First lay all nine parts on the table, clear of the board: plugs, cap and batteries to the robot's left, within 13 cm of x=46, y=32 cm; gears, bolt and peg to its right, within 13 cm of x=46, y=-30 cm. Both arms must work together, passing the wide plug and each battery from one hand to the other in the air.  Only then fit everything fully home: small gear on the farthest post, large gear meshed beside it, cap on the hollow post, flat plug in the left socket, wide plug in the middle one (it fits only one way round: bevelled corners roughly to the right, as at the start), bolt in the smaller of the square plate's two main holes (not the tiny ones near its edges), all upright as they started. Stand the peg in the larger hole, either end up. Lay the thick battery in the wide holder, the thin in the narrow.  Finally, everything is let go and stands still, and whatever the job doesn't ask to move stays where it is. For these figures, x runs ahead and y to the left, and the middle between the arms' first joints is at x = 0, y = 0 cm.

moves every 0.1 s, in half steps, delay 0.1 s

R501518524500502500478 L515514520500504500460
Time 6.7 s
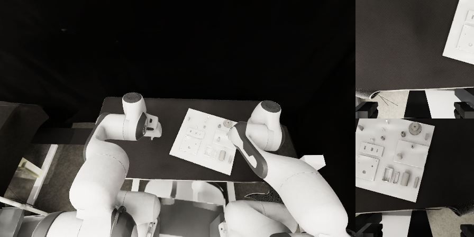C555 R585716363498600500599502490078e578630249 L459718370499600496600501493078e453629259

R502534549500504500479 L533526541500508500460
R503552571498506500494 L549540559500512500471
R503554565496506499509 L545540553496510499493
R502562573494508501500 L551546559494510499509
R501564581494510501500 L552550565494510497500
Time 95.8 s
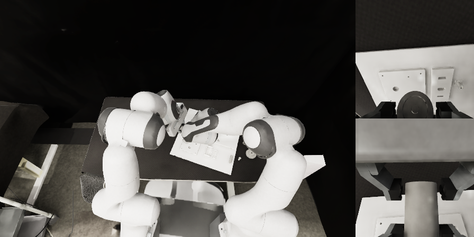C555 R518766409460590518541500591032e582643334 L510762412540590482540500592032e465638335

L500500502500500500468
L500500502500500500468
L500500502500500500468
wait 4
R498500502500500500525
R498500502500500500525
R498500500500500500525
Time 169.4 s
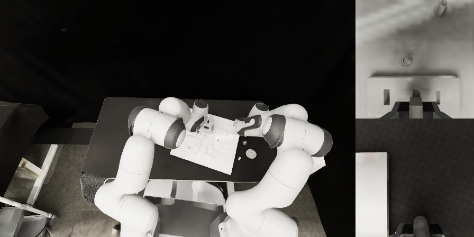C555 R616786416500600499594500465015e605651337 L534782419500600500594500466012e484654347

L500506500
L498506498
L498506498
L500506498
L500506500
L500506500
L502506502
L502506502
L502504502
hold
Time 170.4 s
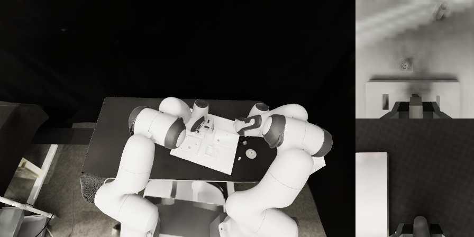C555 R616786416499600499594500465015e605651337 L534784420500600500594500466012e484655347

L502494502
L502488502
L502486502
L502486502
L502486502
L502486502
L502486500
L502486500
L502486500
L502486500
L500488500
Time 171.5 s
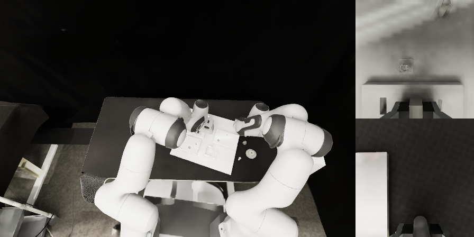C555 R616786416499600499594500465015e605651337 L535784420500600500594500467012e484656348

L500490500
L500494500500500498515
L500496500500500498515
L500500498500500498514
L497506494
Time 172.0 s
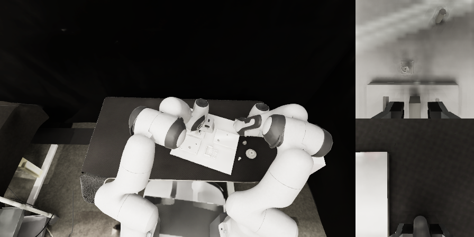C555 R616786416500600499594500465015e605651337 L535781421501600501594500466026e484655347

L495514489
L494516487
L495516489
R500478500 L497512492
R500454500500502498490 L498508498
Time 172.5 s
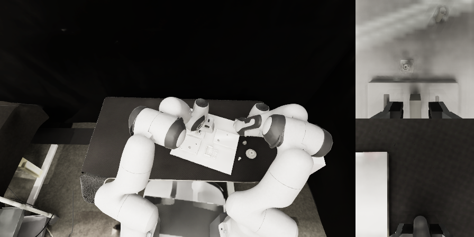C555 R616786416500600499594500465015e604650337 L535782420500600500594500466026e484655347

R483434494 L500482500
R464416485 L502458502
R433426473 L480446499
R411442460 L460436497
R398458450 L437434491496498501500
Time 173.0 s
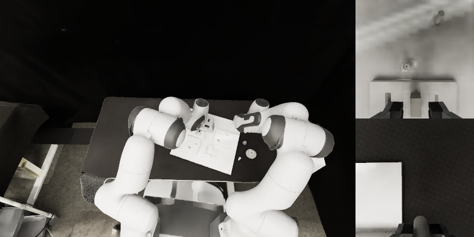C555 R611776418500600501594500465015e601646334 L534779421501600502594500467026e483653346

R420476453 L441448486
R423482455 L428458482
R425484458 L420468479
R415484458 L406474477
R430484464 L422478479
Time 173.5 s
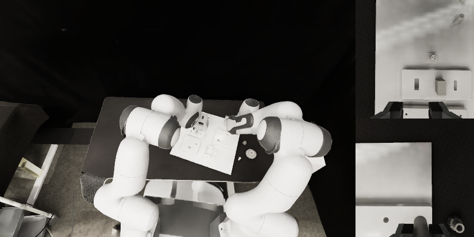C555 R596774413500600499594499466015e594641330 L521774420499600500595501467026e477647343

R424484464 L418478481
R422484463 L416480483
R415484460 L408480482
R430486464 L423482486
R426486464 L419482485501498496500
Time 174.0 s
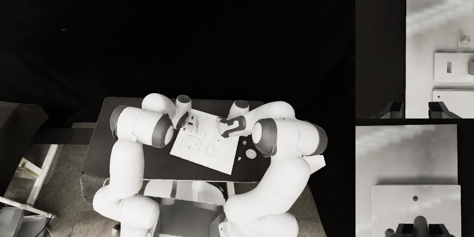C555 R581773409500600498594499466015e589639329 L506773419499600499595501467026e471643341

R424486462502502500490 L417482485
R415488460 L409484484
R430488464 L425484486
R428488464 L421484485
R426490464 L419484485
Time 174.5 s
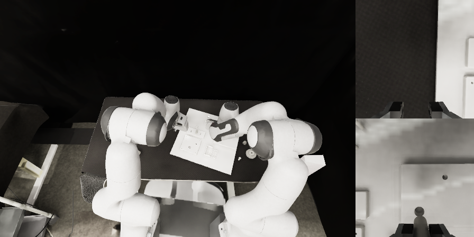C555 R567772405500600498594500466015e584638328 L491773417499600499595501468026e465641339

R418490461 L409486484
R432490465 L425486486
R430490464 L421488487
R428492464 L419490487
R420492463 L411492486502498498500
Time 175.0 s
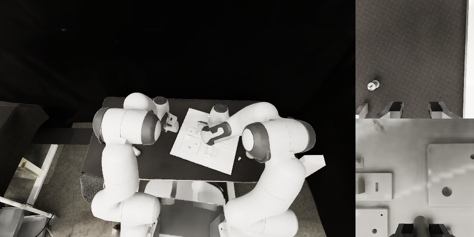C555 R553772401499600498594500466015e580637327 L477774416499600499595500468026e460639338

R436492467 L427490488
R432494467504500499490 L425494488
R430498466 L423496488
R422500465e465496489 L413500486
R438500469e469496490 L429498488
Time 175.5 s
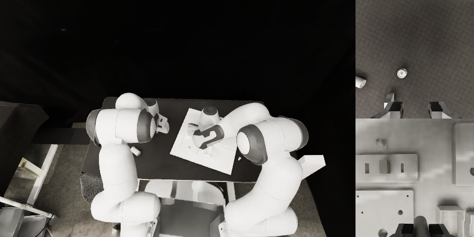C555 R539772397499600498594501465015e575637327 L462775415499600500595501469026e456639338

R437508471 L447508491
R445512474 L469516494
R450516479 L482522498
R454520482 L488526500
R461522487 L488528502
